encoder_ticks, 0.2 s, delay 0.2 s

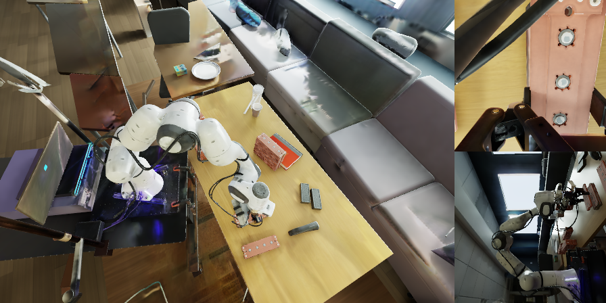R joints 0 41 -18 -117 26 154 -53, 545 -196 67, -1 -1 -100, -25 97 -1, 61. Camera 379 -481 1173, 6 53 -84, 100 -10 1
2049,2514,1843,721,2339,3804,1450,61

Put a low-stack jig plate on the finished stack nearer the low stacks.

2023,2549,1866,750,2350,3814,1429,21
